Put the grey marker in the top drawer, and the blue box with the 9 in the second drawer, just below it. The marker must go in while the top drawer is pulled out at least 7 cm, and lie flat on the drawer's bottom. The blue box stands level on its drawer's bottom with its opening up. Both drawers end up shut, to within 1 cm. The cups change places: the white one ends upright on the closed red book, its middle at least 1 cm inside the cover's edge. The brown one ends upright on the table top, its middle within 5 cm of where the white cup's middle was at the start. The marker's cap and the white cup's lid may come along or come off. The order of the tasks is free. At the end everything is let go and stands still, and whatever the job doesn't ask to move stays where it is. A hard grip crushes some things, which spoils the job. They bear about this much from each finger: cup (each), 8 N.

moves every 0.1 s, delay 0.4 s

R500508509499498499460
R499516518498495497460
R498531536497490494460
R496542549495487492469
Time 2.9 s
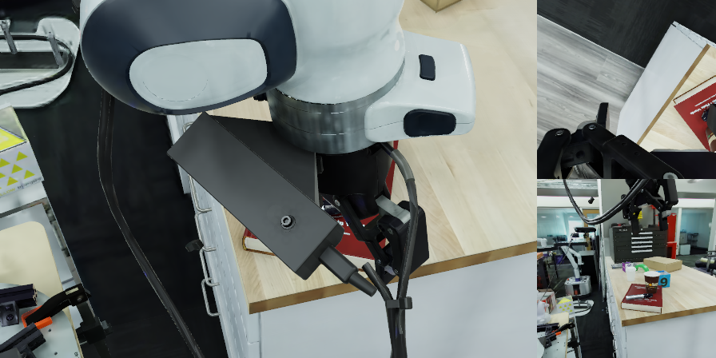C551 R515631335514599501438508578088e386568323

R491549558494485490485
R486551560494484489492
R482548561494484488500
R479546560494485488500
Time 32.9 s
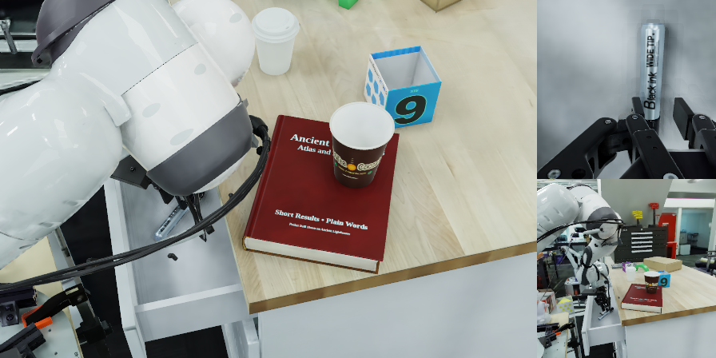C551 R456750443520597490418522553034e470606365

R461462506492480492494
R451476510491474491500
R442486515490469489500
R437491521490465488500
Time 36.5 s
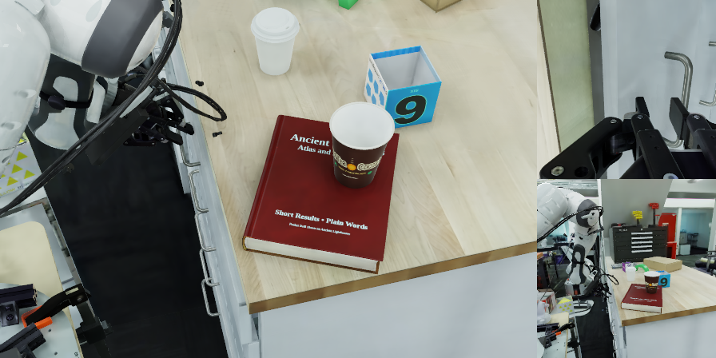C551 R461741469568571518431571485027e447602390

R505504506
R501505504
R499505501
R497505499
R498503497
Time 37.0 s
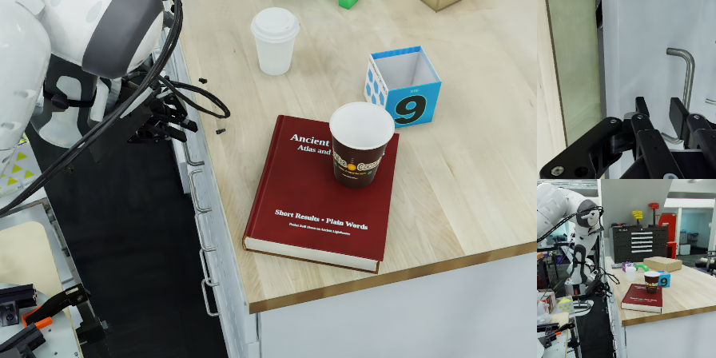C551 R463740471569570518431571486027e447602390

R498502497
R498502497
R498501497
R487503494497502501500
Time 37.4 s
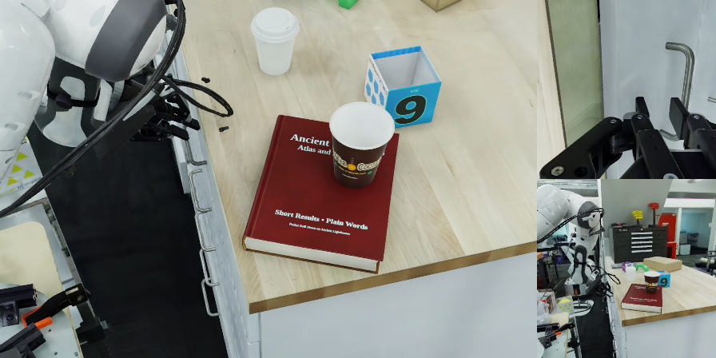C551 R463741472569570518431571485027e448603391

R476504492496503502500
R462512490494505503511
R451519488493507505511
R454532490493507505509
R462543492494506505500
R476558494496506504500
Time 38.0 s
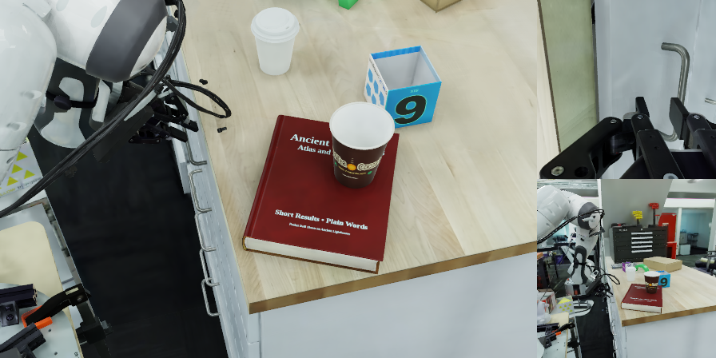C551 R461742472569570517431571484027e447604392

R488570495497506503500
R499569498499505502500
R505564502500504501500e498550520
R507548504501503501500e498538514
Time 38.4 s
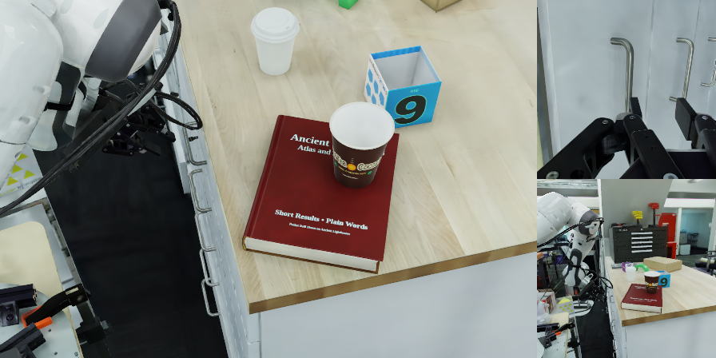C551 R450751470568573512429569482038e445611397

R506533506502502502500
R501517507503501502500
R497506506503501502500
R494500504503501502500
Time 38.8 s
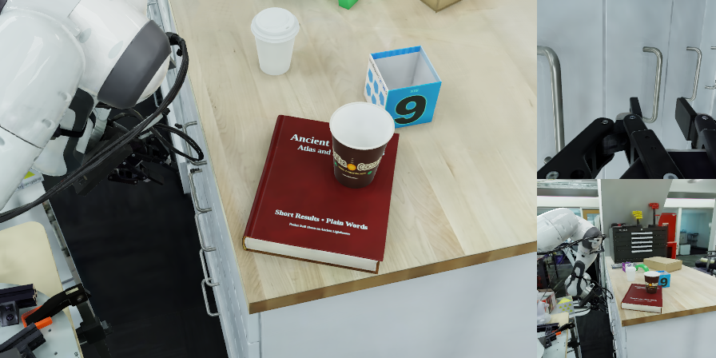C551 R452772468568573506429567482038e446626404

R492498503503500502500
R491498502502500503500
R491499502502500503500
R493498501
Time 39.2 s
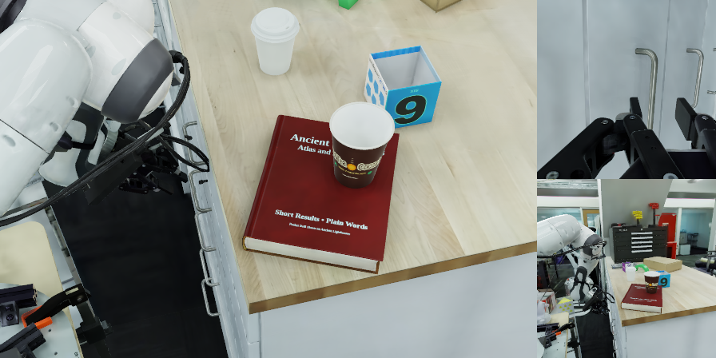C551 R454777470568573506429568482038e446632405

R496497500
R498496499
R499496498
R500496498
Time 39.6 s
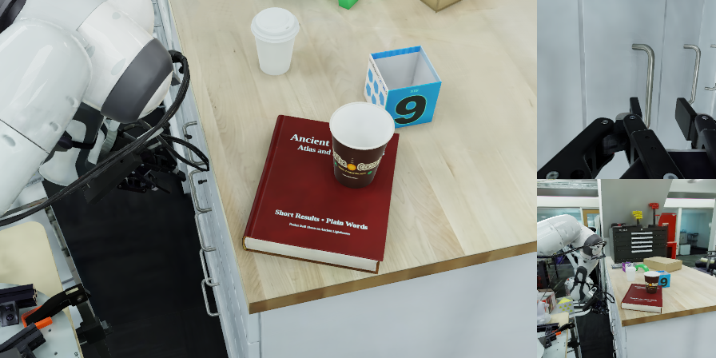C551 R452777470566574507427566483038e446632405

R500496497
R499497497
R499498496
R499499496
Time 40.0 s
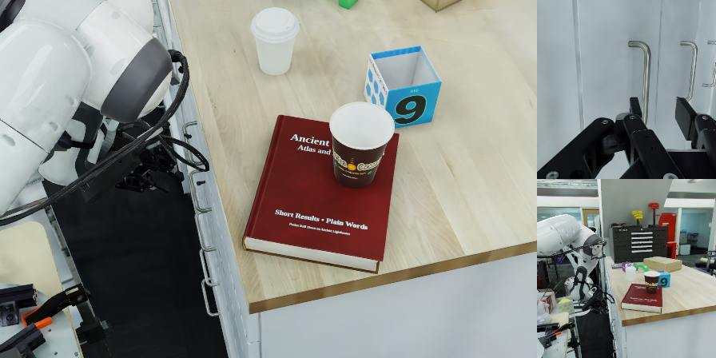C551 R452777471566575508427566484038e445632405

R499499497
R500500498
hold
hold
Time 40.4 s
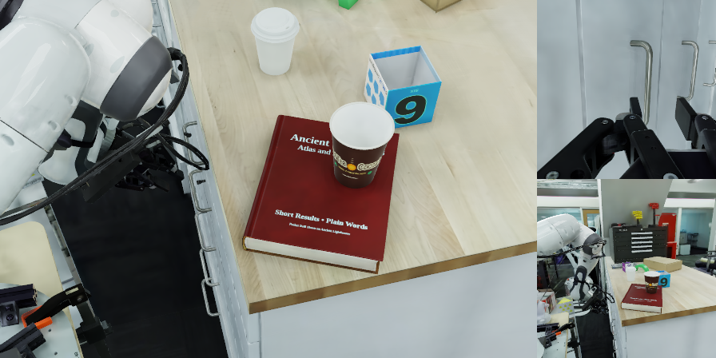C551 R452777471566575508427566484038e445631405

hold
R508508500500501500490
R514516500500501500490
R519523501500501500491
R521528504
R519529508
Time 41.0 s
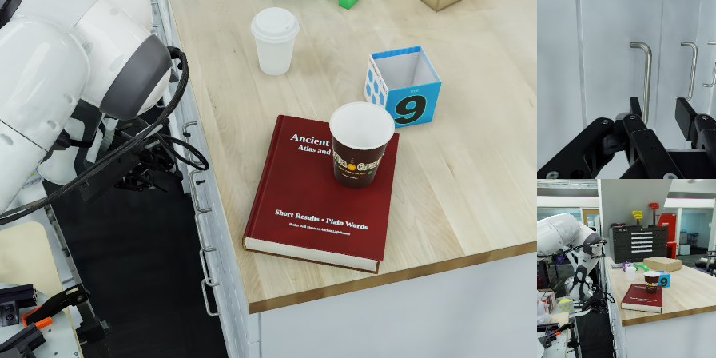C551 R452776470566575508427566483036e445631405

R515529510
R511527511
R509524511
R507521511
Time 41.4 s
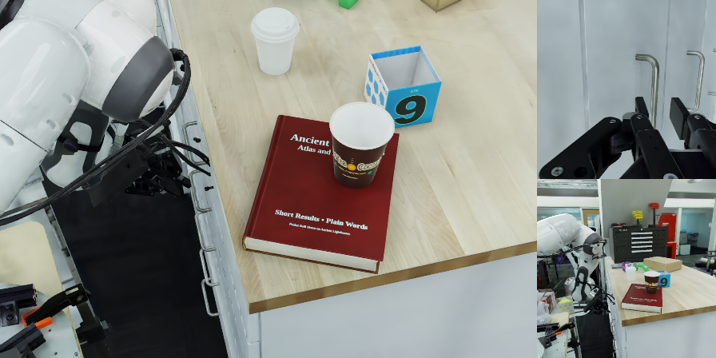C551 R457779468567574506427567484028e446632405

R506518510
R505516510
R504514509
R503514509
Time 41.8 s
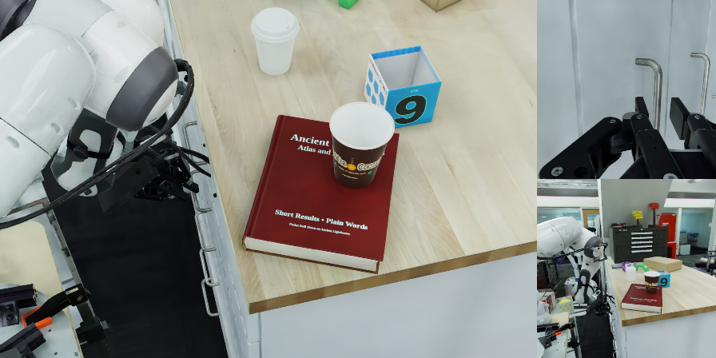C551 R460783468567574506427567485028e447635405

R503513508
R502513508
R502513507
R501510505
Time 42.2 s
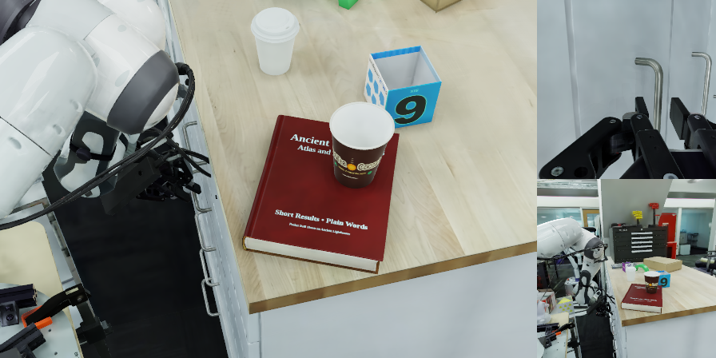C551 R461784469567574506427567485028e447637405

R501505503
R500501502
R499497501
R498496501
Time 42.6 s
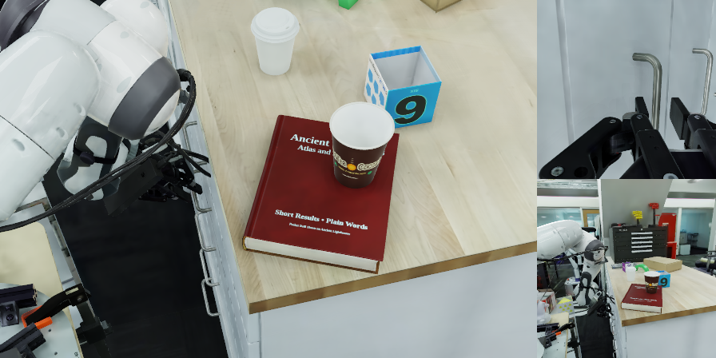C551 R461787470566574507427567484028e447639405

R498496500
R499497499
R500497498
R501497497
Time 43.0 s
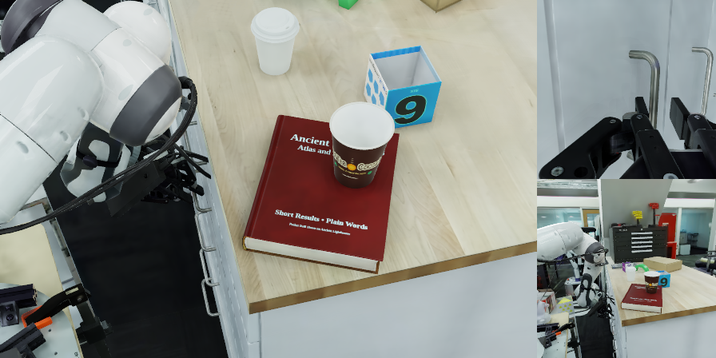C551 R461788471566575507427566484028e448641406

R501497498
R500497498
R500497498
R500497498
R500497498
R500497498
R500497498
R500498498
R500498498
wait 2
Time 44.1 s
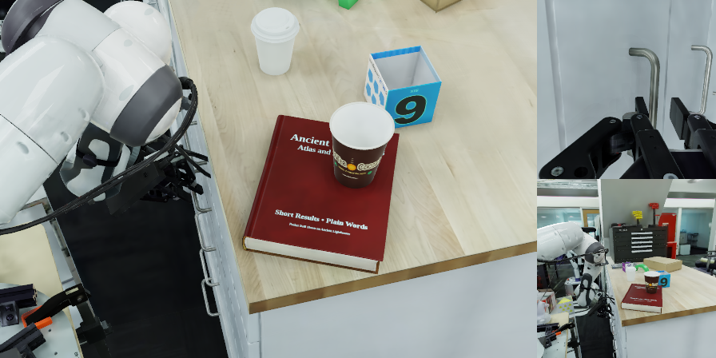C551 R461788471566575508427566484028e448641405

R501500499500501499473
R501500499500501499473
R500501500500501500475
R498503500500500501492
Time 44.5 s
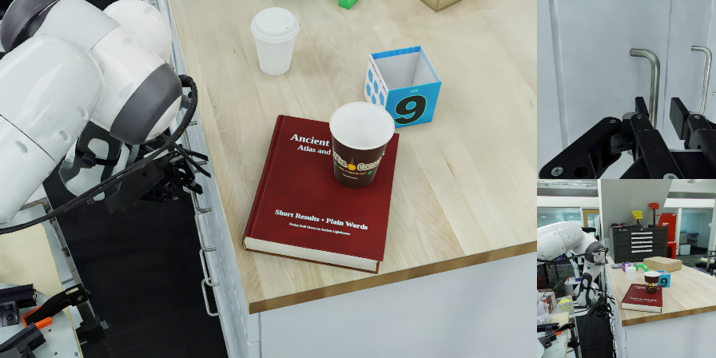C551 R461787471566575508427566484028e448640405

R498503500500500501492
R498503500500500501492
R498503500
R498503500
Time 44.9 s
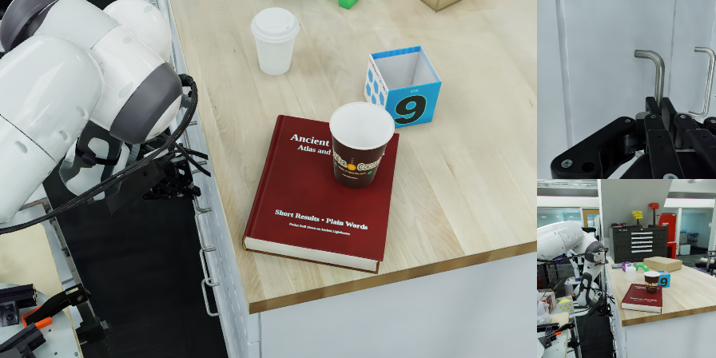C551 R462787471567574507427567484008e448640405

R498503500
R498503500
R487502497499501503492
R477501495498501505492
R459502492496502508492
R442502488494503511492
R429502485492503514492
R422502484492503515492
R421502484492503515492
R423503484492502514492e488499507
R429503486492502513492e487500508
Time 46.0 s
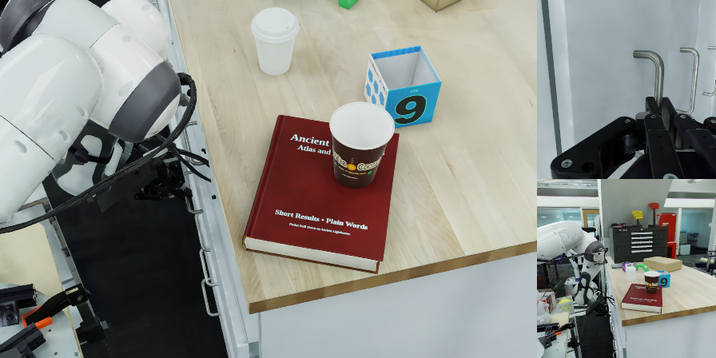C551 R453787469562578504423562484008e447639406

R434503487492502512492
R446503489493502511492
R455503491494502510492
R470503494496502507492
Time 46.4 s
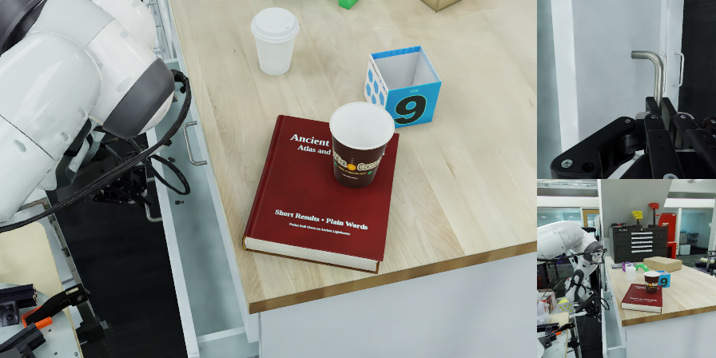C551 R433787464552585497416551482008e445638407

R482503497497502505492
R489503498497501504492
R491503499497501504492
R491503499498501504492
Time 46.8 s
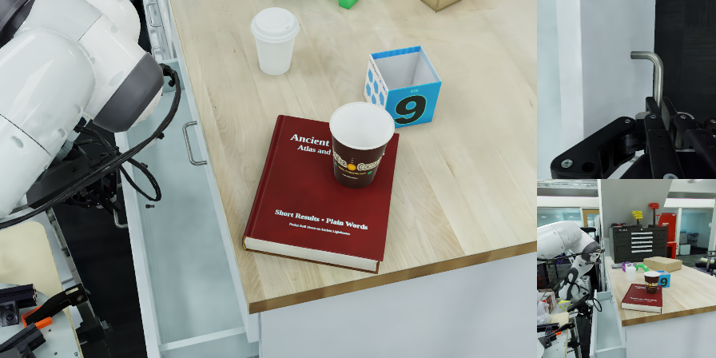C551 R420787461546588492412544480008e442638408

R491503499498501504492
R492503499498501503492
R493503499498501503492
R495503499
R496503500
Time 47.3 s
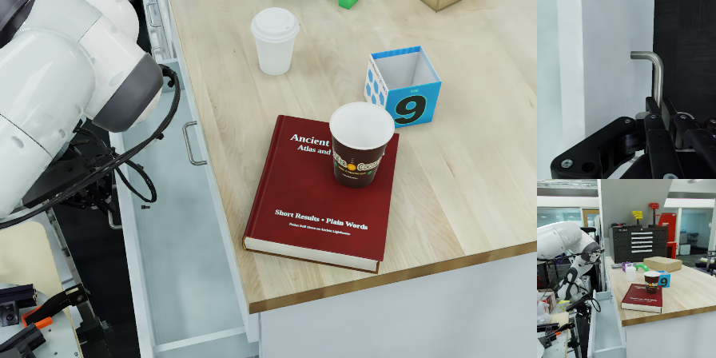C551 R419787461545589492412543480008e442638408

R498503500
R499503500
R500503501
R500503501
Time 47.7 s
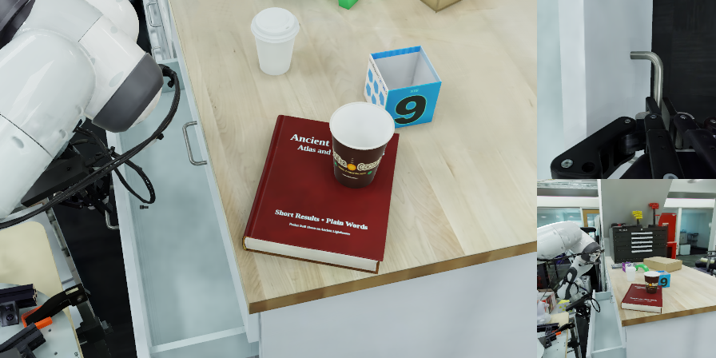C551 R418787460544589490411541480008e442638408

R500503501
R500503501
R500503501
R500502500500500499514
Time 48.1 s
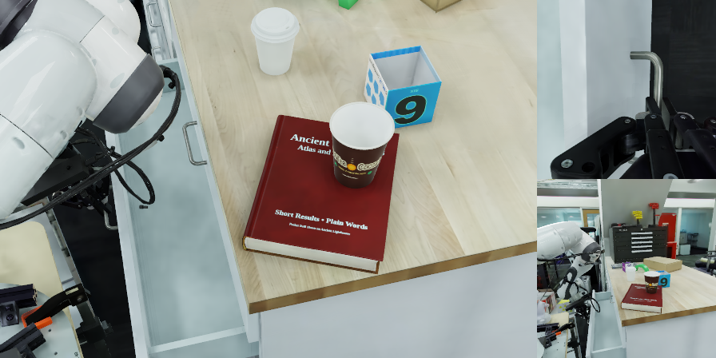C551 R418787460543590490411540480008e442638408

R500500500500500499511
R500500500500500499511
R504499501
R501488503
R496477505
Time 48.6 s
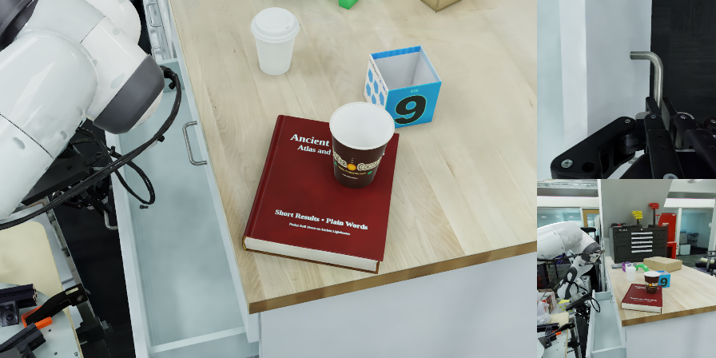C551 R417787460542590489411540480014e443638408

R490458503503504498500
R487440501506508498500
R491424491510515497500
R500415480514522494500
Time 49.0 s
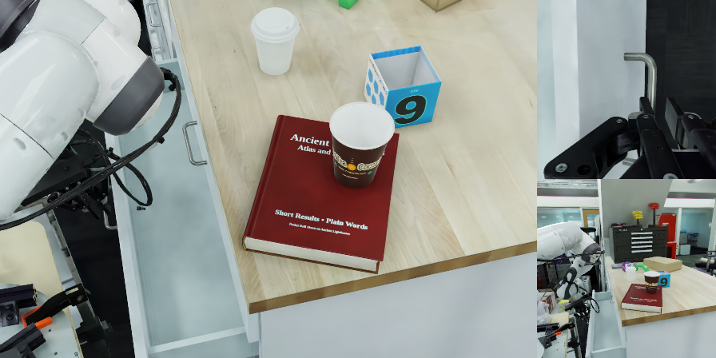C551 R416787460541590488410538480019e443638408

R521413471515526492500e503409465
R536415466515527491500e502405456
R554419468515527492500
R565422470515526493500
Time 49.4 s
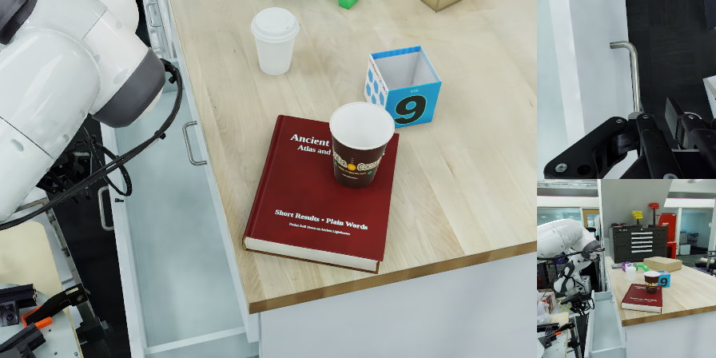C551 R407775462535593489406534492019e444632406

R574427472514525493521
R578431473513524493521
R579436475512522493519
R578440477512521493505e471435443
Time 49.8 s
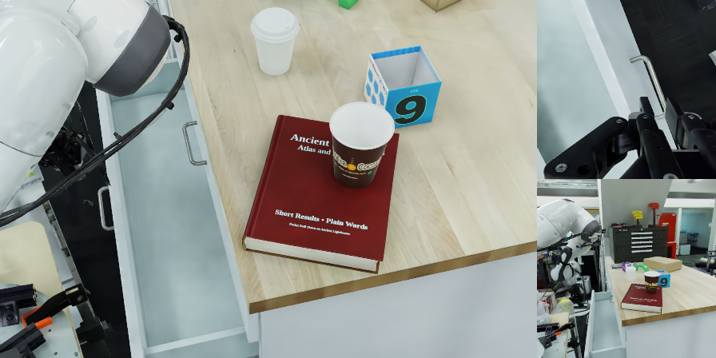C551 R412754458533594491408534522019e448612396

R578443481511520493500e465441449
R578444483510520493500
R579444487509518492500
R579445490508517492500
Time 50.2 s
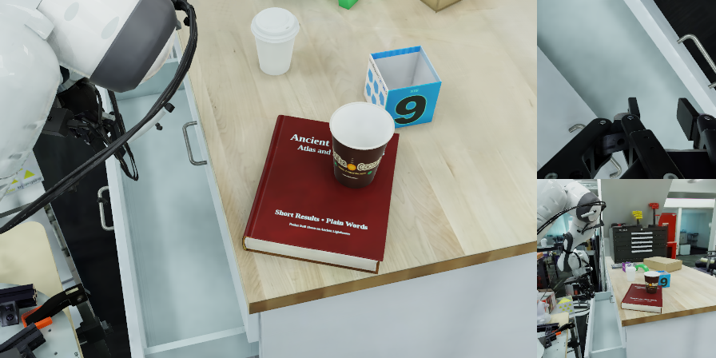C551 R432736455530595495416529547040e451595378

R579448493508516493500
R580449497508516493500
R581450504508516494500
R581451508507516494500
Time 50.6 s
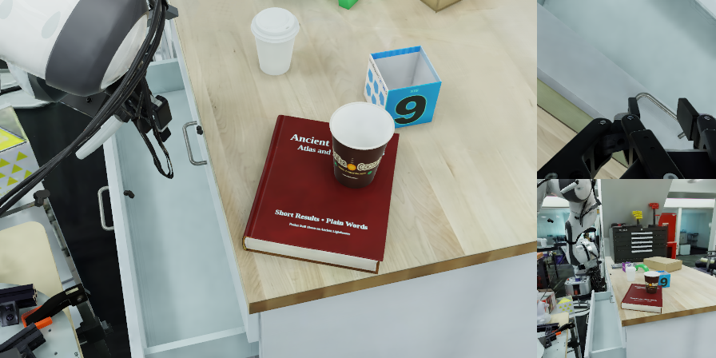C551 R457720454529596499430522568040e448583365

R580453512507515495500e494496497
R580455513506515495500e499500502
R581457515505515495500
R581458518505515496500
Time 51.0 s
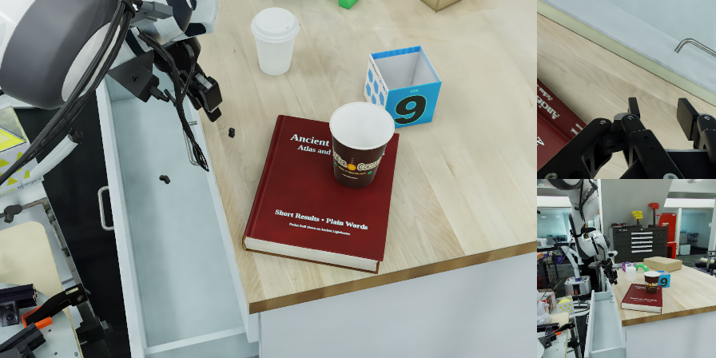C551 R479708456529596503442515580040e446579358

R579461520504514497500
R579464523504514498500
R579468524505514499500
R580470525505515499500
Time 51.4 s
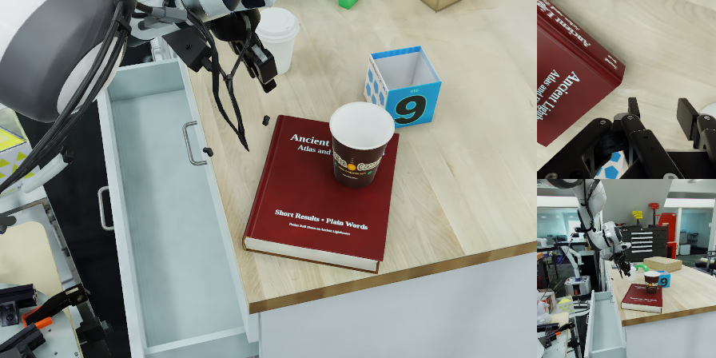C551 R502696461532595506455509589040e449581357

R576479523504513499500e526534528
R571488522503512499500e524537532
R558504519501509499500
R546515516500507499500
